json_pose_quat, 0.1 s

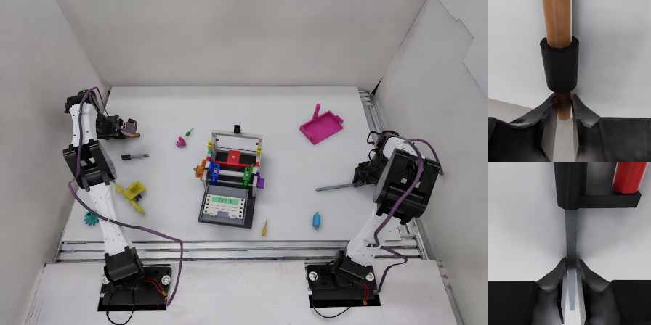R 313 -424 16, 5 -7 -100, -99 -13 -4, 8. L 535 507 20, 25 -11 -96, -97 -1 -25, 17. Camera -170 -14 946, 53 -1 -85, -1 -100 0
{"right": {"position": [0.313, -0.424, 0.016], "rotation": [0.009, 0.751, -0.659, 0.040], "gripper": 0.008}, "left": {"position": [0.535, 0.507, 0.020], "rotation": [0.051, -0.699, 0.702, -0.126], "gripper": 0.017}}

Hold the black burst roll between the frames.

{"right": {"gripper": 0.000}, "left": {"position": [0.536, 0.507, 0.020], "gripper": 0.000}}
